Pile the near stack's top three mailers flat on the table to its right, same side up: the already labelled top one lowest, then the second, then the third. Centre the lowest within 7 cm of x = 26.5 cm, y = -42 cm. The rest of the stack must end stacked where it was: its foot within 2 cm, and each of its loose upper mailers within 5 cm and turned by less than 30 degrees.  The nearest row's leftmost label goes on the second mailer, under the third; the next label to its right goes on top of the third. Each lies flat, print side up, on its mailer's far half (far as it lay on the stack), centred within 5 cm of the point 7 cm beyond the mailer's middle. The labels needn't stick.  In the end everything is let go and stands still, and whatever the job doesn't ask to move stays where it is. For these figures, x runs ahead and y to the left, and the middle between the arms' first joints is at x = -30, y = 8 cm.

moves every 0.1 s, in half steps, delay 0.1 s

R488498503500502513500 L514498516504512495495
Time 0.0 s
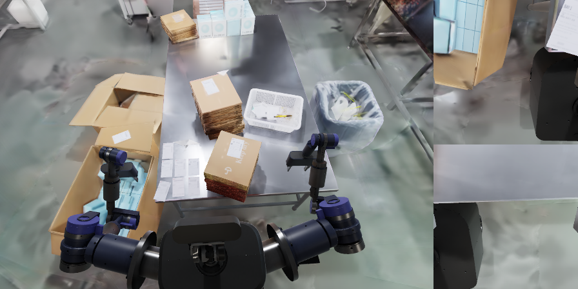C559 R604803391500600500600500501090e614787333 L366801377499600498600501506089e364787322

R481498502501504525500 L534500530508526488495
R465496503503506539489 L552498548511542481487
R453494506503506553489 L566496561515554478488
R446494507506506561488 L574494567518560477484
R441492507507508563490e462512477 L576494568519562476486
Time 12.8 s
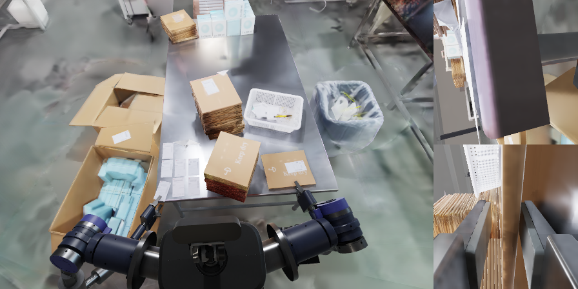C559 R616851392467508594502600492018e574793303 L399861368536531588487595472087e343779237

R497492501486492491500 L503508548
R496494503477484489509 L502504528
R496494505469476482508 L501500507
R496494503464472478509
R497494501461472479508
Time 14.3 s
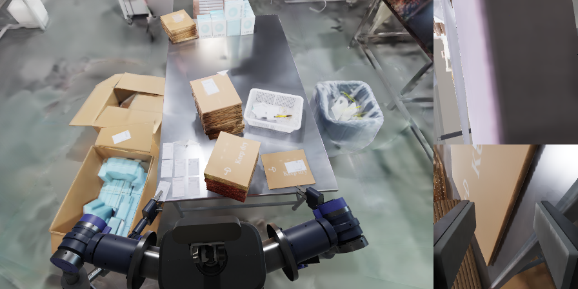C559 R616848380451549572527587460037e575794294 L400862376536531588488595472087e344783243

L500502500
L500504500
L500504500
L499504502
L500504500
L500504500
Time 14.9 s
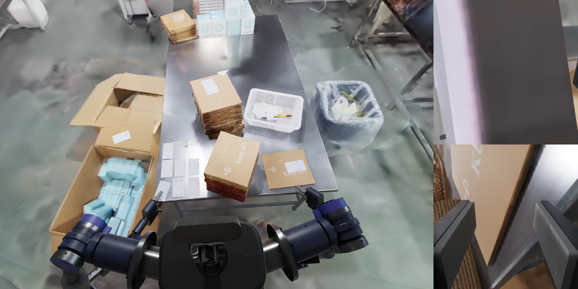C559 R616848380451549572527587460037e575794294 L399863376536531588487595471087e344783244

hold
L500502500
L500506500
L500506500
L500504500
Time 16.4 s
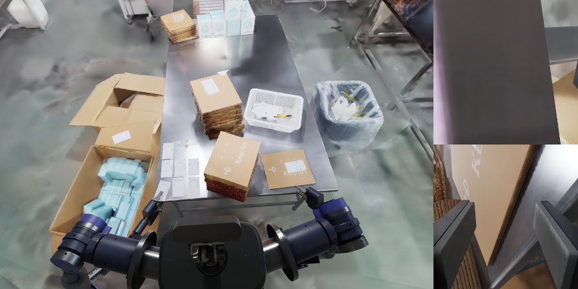C559 R616848380451549572527587460037e575794294 L399865376536531588488595472088e344783245

L501502480
L501504461
L502506454
L501506456
L502504474
L500502491
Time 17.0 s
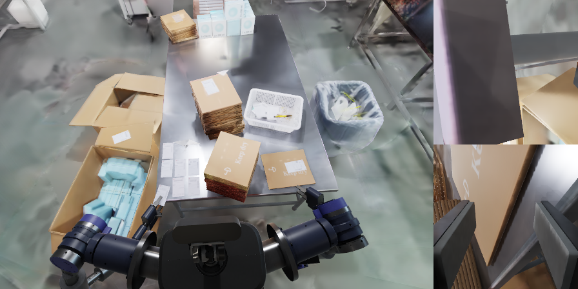C559 R616848380451549572527587460037e575794294 L399866368536530588488595473088e343781241

L502490496
L502480496503500499500
L503478490512500495482
L504480487517500493482
L504482487519500494478
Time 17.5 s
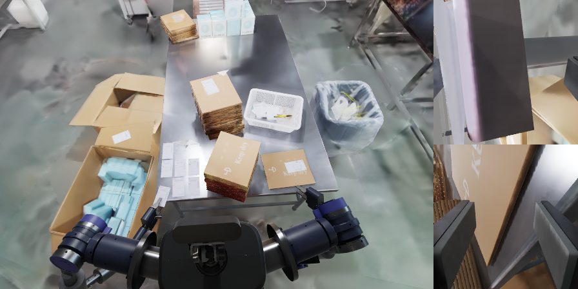C559 R616848380451549572527587460037e575794294 L400862365536525590491597477074e343780240

L505482489519500494482
L505480494519500494478
L504480495519500494481
L504480497519502494479
L505480498517502493483
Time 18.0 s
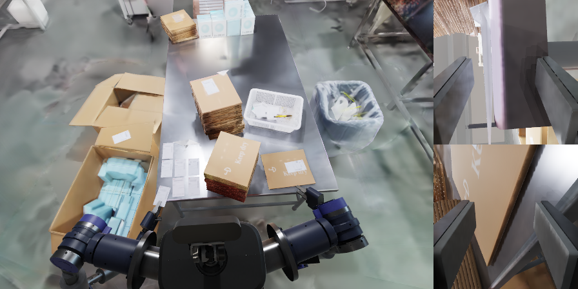C559 R616848380451549572527587460037e575794294 L400858363537507593497600494033e343782244

L503488499509500495495e513508504
hold
hold
hold
hold
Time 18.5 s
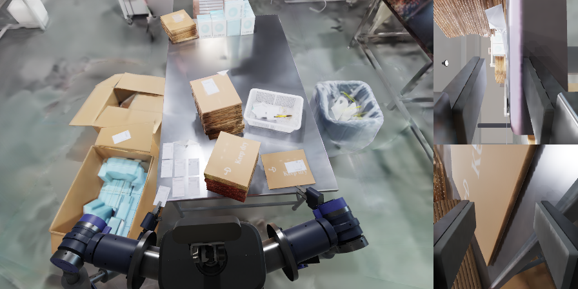C559 R616848380451549572527587460037e575794294 L401855363538500593500600500023e345784246

L500500500500500500486
L500498500500500500486
L500498500500500500488
L500500500500500500491
hold
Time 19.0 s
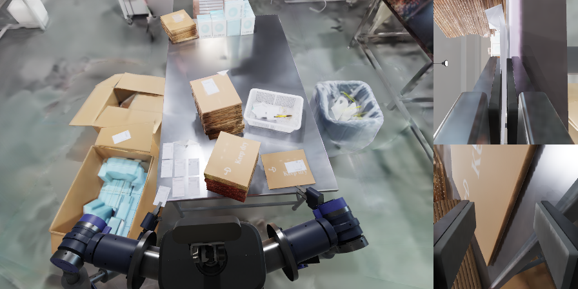C559 R616848380451549572527587460037e575794294 L401855363538500592499600500002e345784245

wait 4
L500486500
L500474500
L500472500
L500474500
L498486499
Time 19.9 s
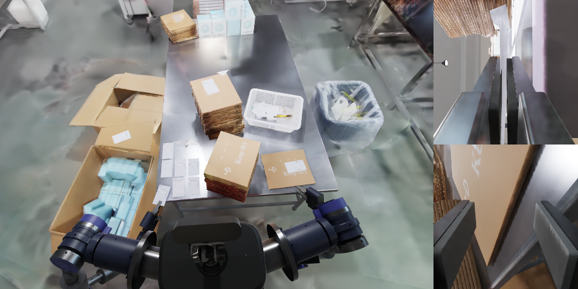C559 R616848380451549572527587460037e575794294 L402850363538500592500600500002e344782243

hold
hold
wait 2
R492480512505500503500 L515482510499502502498
R481462524512498508500 L530464521
R468438542518494513500 L546440534500506500498
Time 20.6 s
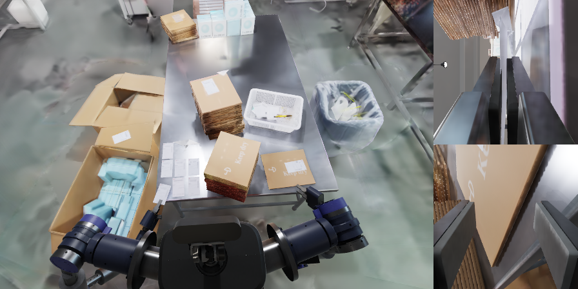C559 R615846382450546573526589462037e575794295 L404847364539501592499600500002e343781241

R460422554522494515500 L559424544497510501498
R444414551521484517500 L566414548497510501498
R431414546517472520500 L568412549497510501498
R423418540514462518500 L568410551497508501498e537514493
R414420534510456516500e536500544 L570410552497508501498e550520498
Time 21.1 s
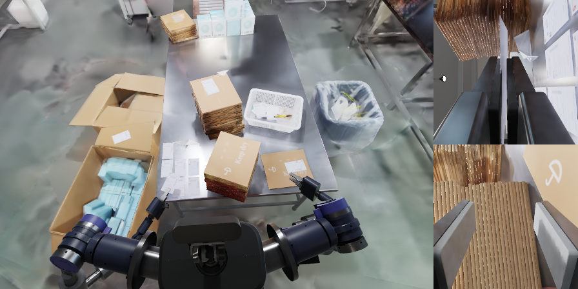C559 R600824394432524569515597481037e575793304 L420826376547504588497600497002e345781240

R408424529507450517500e541498553 L570410552497510501498
R406428523507446517500 L569408554497510501498
R407430521506446514500 L572410553497510501498
R407432521506448514500 L574412554498512504498
R418448518504460511500 L579416556498516504498
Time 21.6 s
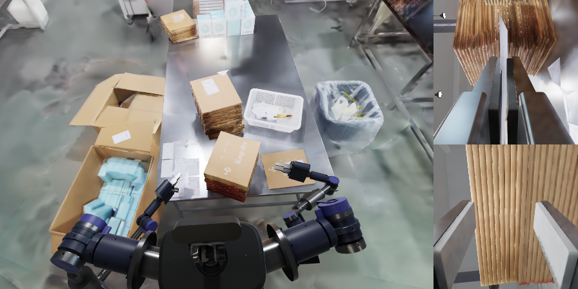C559 R574805400405507529505600493037e583791320 L440802390555508583495600494002e360788246

R430464515503474508500 L581418557496518503498
R435480510502486505500 L585424559496520505498
R436490509502492501500 L590428562495524506498e507526650
R443498508 L595436562496530509498e477512684
R453500506 L596446563497532512498
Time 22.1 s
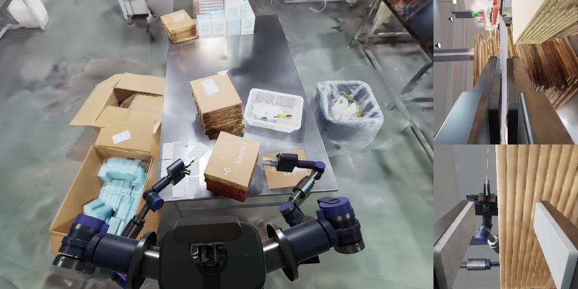C559 R556798404401502511501600495037e579788329 L463782406570515570489599490002e370795276

R475500501 L599452566495536511498
R494500499 L604458566494540513498e474438721
L603466562493540514498
L604472555493540514498
L597492534493534514498
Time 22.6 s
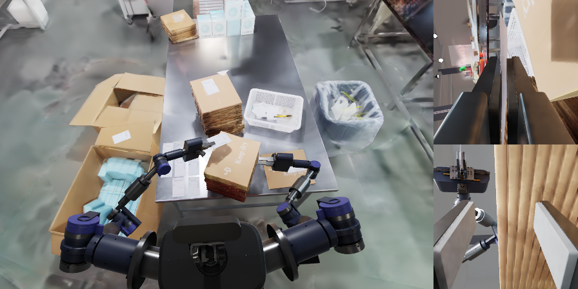C559 R551798404401501511501600495037e576787328 L491774422587529540473596490002e367784327

L588508512493526514498
L575528492496520513498
L562534482496516513498
L539532484496510509498
L519524494
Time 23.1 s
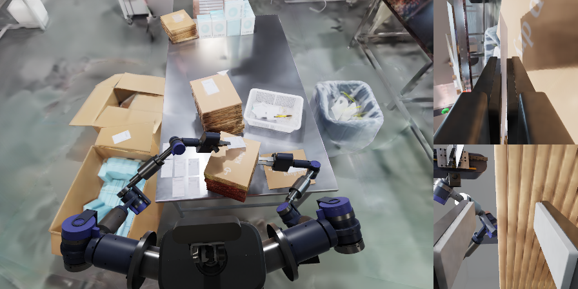C559 R551798404401502511501600495037e576787328 L511780422589542519459591491002e380770348

L507514499
hold
hold
hold
L502496501499500506514
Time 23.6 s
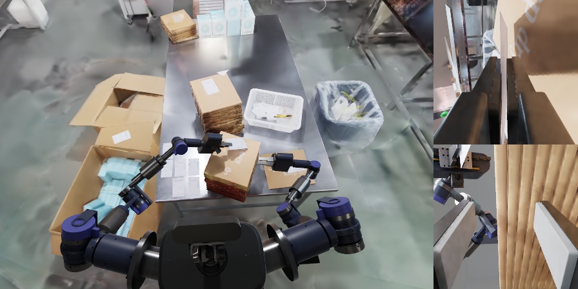C559 R551798404401502511501600495037e576787328 L512782422589543518458590492002e382769349

L506492501498502513513
L506510501497502519511
L504534502498500523507
L496532500497500519505
L490520497498500513500
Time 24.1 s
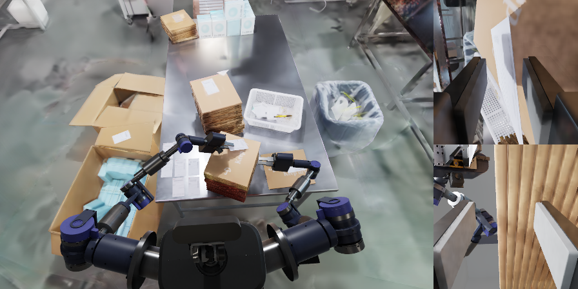C559 R551798404401502511501600495037e576787328 L513786422582556516445583489023e384765353

L463510493499500506500
L438500490
L426504502503500488494
L422508513504500478494
L417514524504498469488
